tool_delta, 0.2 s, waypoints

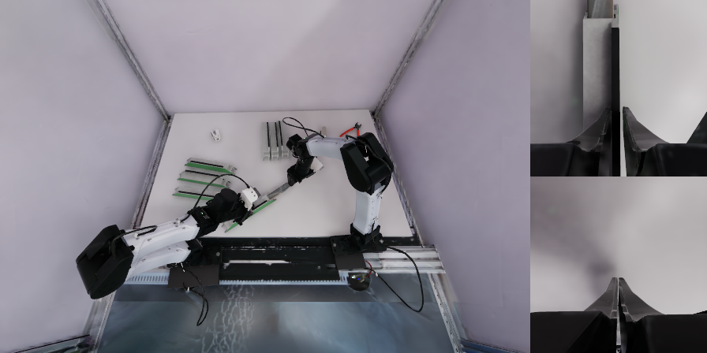R 94 828 427, -8 99 -8, 56 -2 -83, 0. L -81 796 293, 65 62 44, 56 0 -83, 7. Camera 852, -3 87 49, 100 3 0

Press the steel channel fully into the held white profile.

R460498494501489499500 L500500501500497499493
